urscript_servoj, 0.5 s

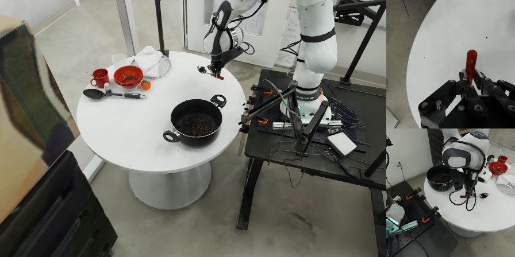R joints 5 22 -22 -145 28 163 -12, 405 -171 124, -2 1 -100, 52 86 -1, 14. Camera 205 1025 1104, 17 -62 -76, -97 -26 -1
servoj([0.0865, 0.3850, -0.3918, -2.5342, 0.4966, 2.8465, -0.2077])
rq_move(212)

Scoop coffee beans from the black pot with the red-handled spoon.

servoj([-0.1980, 0.5590, -0.2285, -2.3999, 0.6156, 2.9483, -0.4630])
rq_move(254)
